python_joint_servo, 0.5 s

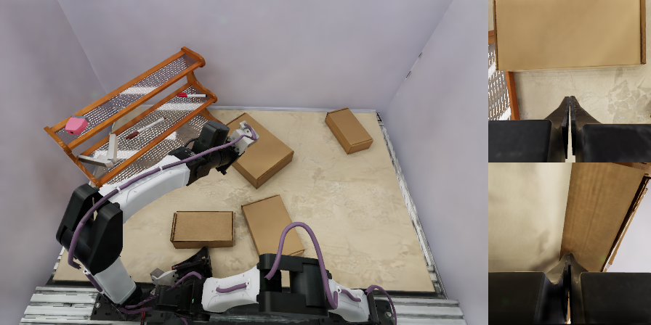R joints 89 130 80 -15 56 -32, 156 124 16, 83 23 -52, 49 17 86, 0. L joints -33 101 75 -15 -1 21, 413 53 142, 64 -41 -65, -70 -65 -28, 0. Camera -89 -3 856, 56 1 -83, 3 -100 0
right.servo_j([1.558, 2.263, 1.391, -0.255, 0.975, -0.556])
right.gripper.move(0.000)
left.servo_j([-0.582, 1.755, 1.316, -0.257, -0.015, 0.369])
left.gripper.move(0.000)

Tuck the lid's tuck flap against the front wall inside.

left.servo_j([-0.579, 1.889, 1.367, -0.321, 0.166, 0.193])
